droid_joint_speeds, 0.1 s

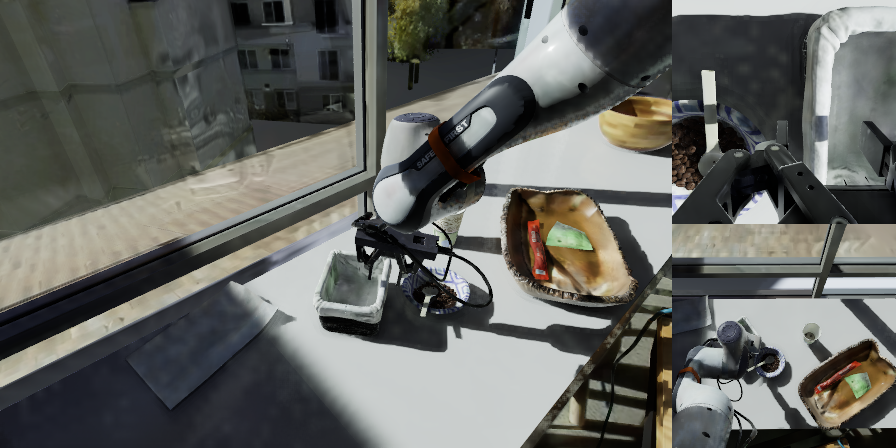R joints 35 27 -32 -121 31 148 50, 604 31 106, 11 4 -99, 93 34 12, 56. Camera 318 566 648, 50 -66 -55, -82 -57 -5

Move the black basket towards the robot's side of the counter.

[-0.14, 0.21, 0.17, 0.09, 0.15, 0.13, -0.11, 0.37]
